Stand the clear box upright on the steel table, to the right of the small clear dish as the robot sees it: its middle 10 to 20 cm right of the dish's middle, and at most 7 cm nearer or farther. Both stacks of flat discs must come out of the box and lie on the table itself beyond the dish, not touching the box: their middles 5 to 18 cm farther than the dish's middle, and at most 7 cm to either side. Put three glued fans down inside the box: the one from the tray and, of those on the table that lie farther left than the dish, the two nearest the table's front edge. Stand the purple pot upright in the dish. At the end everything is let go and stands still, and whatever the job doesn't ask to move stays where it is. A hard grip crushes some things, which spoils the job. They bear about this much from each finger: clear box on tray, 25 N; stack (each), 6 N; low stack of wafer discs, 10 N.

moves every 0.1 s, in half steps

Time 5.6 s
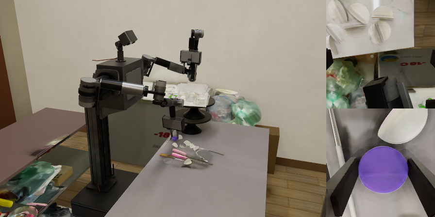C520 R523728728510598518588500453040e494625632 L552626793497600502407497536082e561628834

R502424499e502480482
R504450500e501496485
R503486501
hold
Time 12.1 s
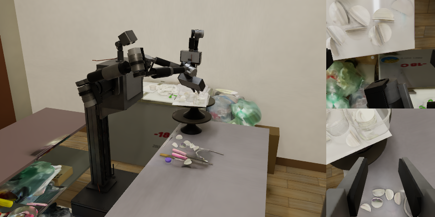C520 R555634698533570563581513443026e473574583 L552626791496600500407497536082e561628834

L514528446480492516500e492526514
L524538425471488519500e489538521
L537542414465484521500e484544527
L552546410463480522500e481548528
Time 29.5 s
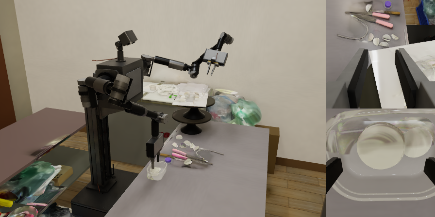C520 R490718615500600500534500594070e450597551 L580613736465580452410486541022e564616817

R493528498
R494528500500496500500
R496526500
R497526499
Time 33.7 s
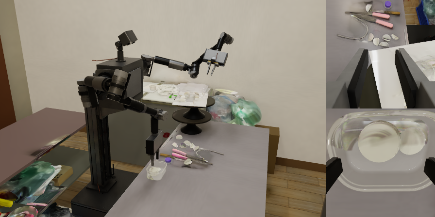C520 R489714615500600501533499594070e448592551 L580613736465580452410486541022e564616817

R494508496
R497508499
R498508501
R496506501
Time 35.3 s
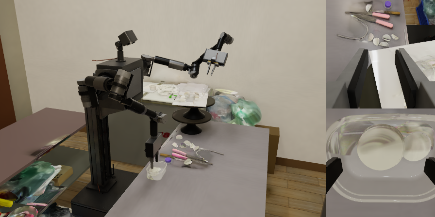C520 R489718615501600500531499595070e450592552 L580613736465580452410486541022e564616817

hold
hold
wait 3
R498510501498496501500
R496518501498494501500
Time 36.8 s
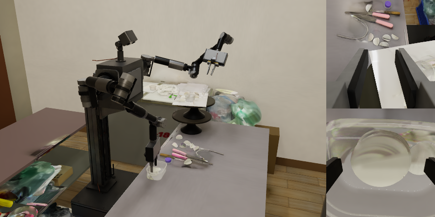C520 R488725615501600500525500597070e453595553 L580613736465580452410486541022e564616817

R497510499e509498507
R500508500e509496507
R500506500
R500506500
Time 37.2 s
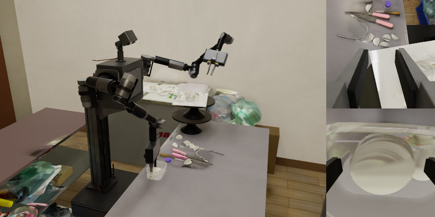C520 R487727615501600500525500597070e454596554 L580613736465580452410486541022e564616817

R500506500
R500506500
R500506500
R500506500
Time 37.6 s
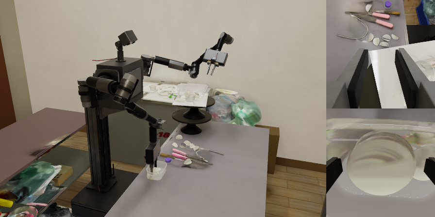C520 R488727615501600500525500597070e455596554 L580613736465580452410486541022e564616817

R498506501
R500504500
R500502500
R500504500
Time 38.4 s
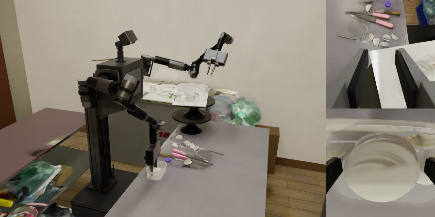C520 R487730615501600500525500597070e456597554 L580613736465580452410486541022e564616817

Re507494508
R499502498498500501484
R500500500500500500484
R500500500500498500494
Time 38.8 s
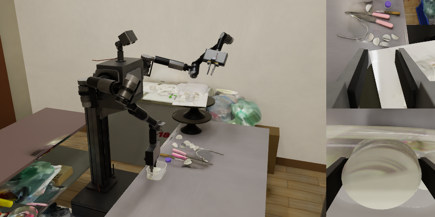C520 R487730616500600500525500597057e457597555 L580613736465580452410486541022e564616817

hold
hold
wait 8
R500500500503502501500
R500492500
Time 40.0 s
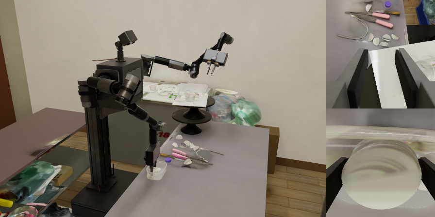C520 R487730616500600500524500597056e456596555 L580613736465580452410486541022e564616817

R502484499
R504460499
R504440500
R508432499
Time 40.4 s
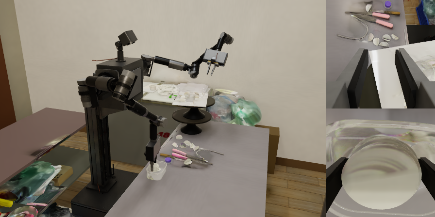C520 R487721615500600500525500597056e454591554 L580613736465580452410486541022e564616817

R508432497
R536424504499516498500
R562418511499530498500
R544450509499518498500
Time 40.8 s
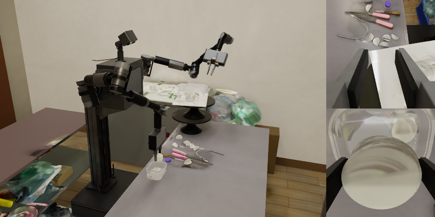C520 R495706616501600500536500593056e451584555 L580613736465580452410486541022e564616817

R514486503
hold
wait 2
R513502501500506500500e505506502
R548512502500518500500e526518512
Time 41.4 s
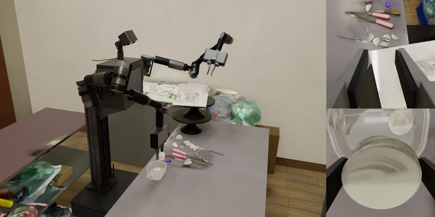C520 R498706616501600499541501591056e453584557 L580613736465580452410486541022e564616817

R587524504499532498500e548534527
R613534512497544497500e568550539
R625542522499554498500e576564551
R627548532502558499500e577572559
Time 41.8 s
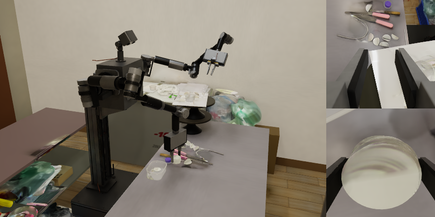C520 R523712618502600498570500571056e466594565 L580613736465580452410486541022e564616817

R614550537503556501500e570574562
R591548539503550501500e557570558
R564540534503538501500e541556547
R536526523503522501500e524534530
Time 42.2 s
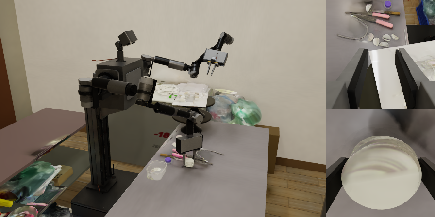C520 R540721625501600499590500545056e477606575 L580613736465580452410486541022e564616817

R514512510503510501500e509514512
R503502503
hold
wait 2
R500510500
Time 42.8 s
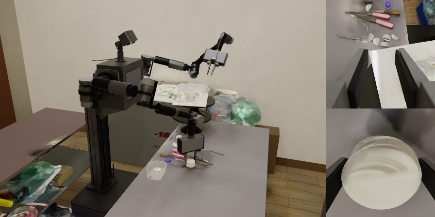C520 R541722625501600499591500542056e478608576 L580613736465580452410486541022e564616817

R500520500
R498526501
R498526501
R498524501
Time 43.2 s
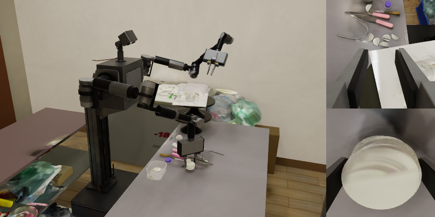C520 R541727626500600500591500542056e478611577 L580613736465580452410486541022e564616817

R498522501
R500516500
R500512500
R500506500500498500508
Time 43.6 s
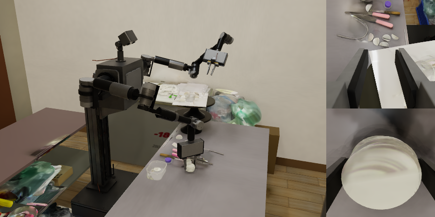C520 R541730626500600500591500542059e479613577 L580613736465580452410486541022e564616817

R500502500500498500508
hold
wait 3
R500492500
R498484501
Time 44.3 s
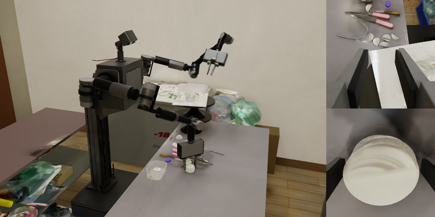C520 R541730626500600500591500542064e478612577 L580613736465580452410486541022e564616817

R500456500
R501430497
R475416494499516498489
R443412491499530498489
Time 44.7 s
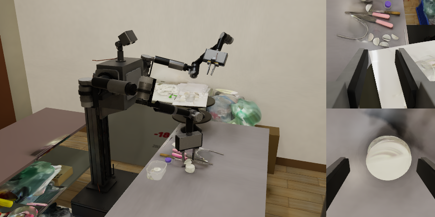C520 R536716627500600500594500535056e476604574 L580613736465580452410486541022e564616817

R463448492500518500495
R492484495
hold
hold
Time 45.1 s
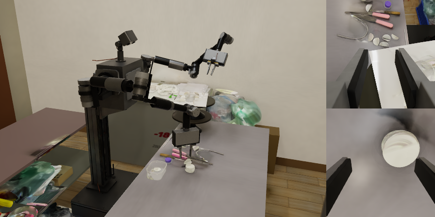C520 R534711625501600500595499530054e473599571 L580613736465580452410486541022e564616817

hold
R496502500e499500498
R483506495498506501500e493502492
R469510490498516501500e487504483
R453512488498522501500e478506474
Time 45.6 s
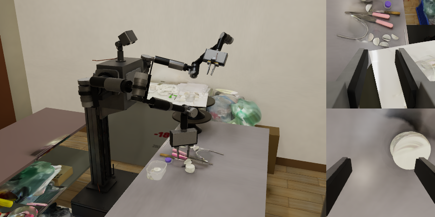C520 R529712624500600499597500523054e471599569 L580613736465580452410486541022e564616817

R439514486499524503500e471508468
R431516487501528502500e467508463
R427516486500532500500e462510461
R422514486498532501500e460510459
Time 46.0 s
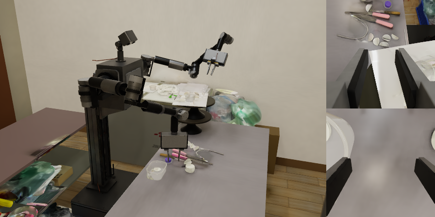C520 R514715621499600498600501500054e464601561 L580613736465580452410486541022e564616817

R421510488500532500500e458510462
R425508493502532499500e456508463
R428506495502530499500e460510466
R435504498501526497500e464508471
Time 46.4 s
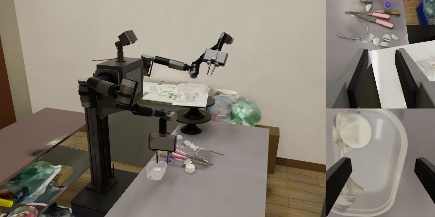C520 R499717620500600499597500477054e456603554 L580613736465580452410486541022e564616817

R449502500501522497500e470506477
R461500499502516499500e477506485
R477500500500508500500e486504490
R491500499e497502497
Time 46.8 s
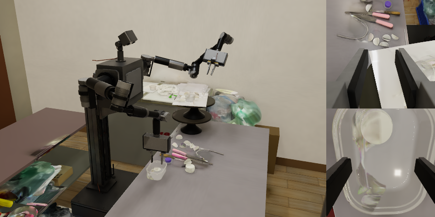C520 R492717620500600499595499468054e451604551 L580613736465580452410486541022e564616817

hold
hold
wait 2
R501510497
R500520494
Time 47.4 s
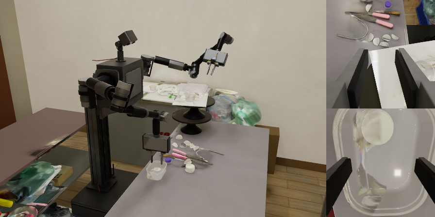C520 R492718620500600499595499468054e451605551 L580613736465580452410486541022e564616817

R498526494
R498526494
R499526496
R498528501
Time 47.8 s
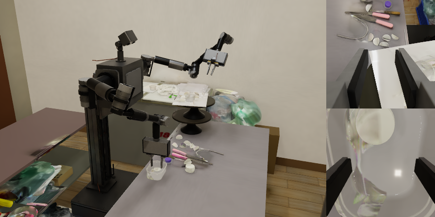C520 R492724619501600499594499467054e452607551 L580613736465580452410486541022e564616817

R496528501
R496526501
R498526501
R499528503
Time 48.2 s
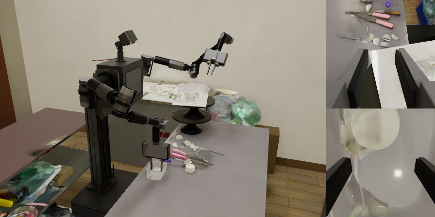C520 R492729619501600499595499467054e453611551 L580613736465580452410486541022e564616817

R498522507
R501516515
R505508519
R506504523
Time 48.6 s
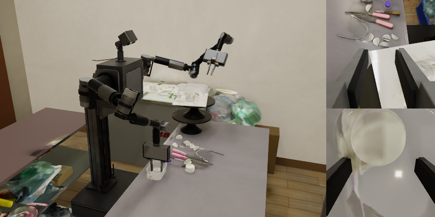C520 R492732622500600499595500467054e456613553 L580613736465580452410486541022e564616817

R508502521
R507502519e518494515
R509500514e516494513
R510500509
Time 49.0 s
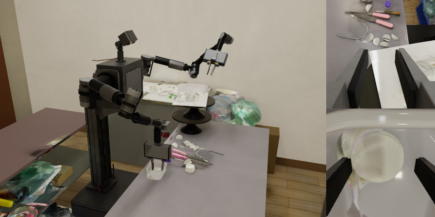C520 R493733625500600499595500468054e459613556 L580613736465580452410486541022e564616817

R507504506500500500484
R501504502500500500484
R500502500500500500493
hold
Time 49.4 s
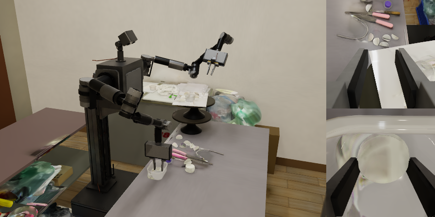C520 R494733626500600499595500467040e460613556 L580613736465580452410486541022e564616817

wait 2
R499492496
R497484492
R499460492
R502438493
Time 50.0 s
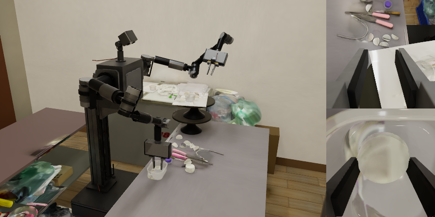C520 R493728625500600499595500468040e458610556 L580613736465580452410486541022e564616817

R506430493
R506430493
R531424508
R557416522
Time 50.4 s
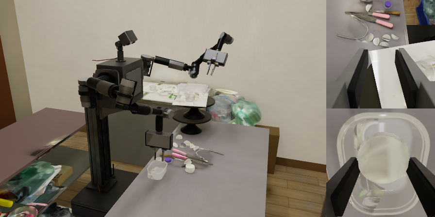C520 R497713625499600499594501467040e456602554 L580613736465580452410486541022e564616817

R542450516
R515486505
hold
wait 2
R515510505e509508507
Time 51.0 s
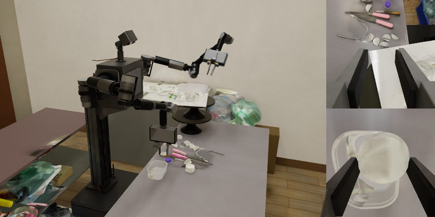C520 R502708627501600499594499467040e460600558 L580613736465580452410486541022e564616817

R551534517e538528529
R587560534e564550553
R598576547e574564569
R584574550e566564569
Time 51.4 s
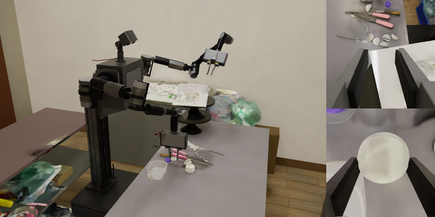C520 R519720633500600499594499467040e470609566 L580613736465580452410486541022e564616817

R552552538e541544549
R520522518e516520522
R504504505
hold
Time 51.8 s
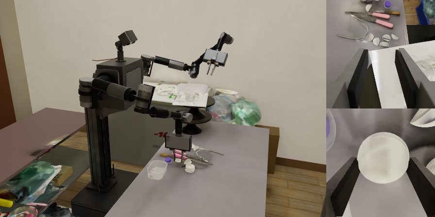C520 R524725637501600499595499468040e475614572 L580613736465580452410486541022e564616817

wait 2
R500510500
R500522500
R498526501
R498524501500498500500
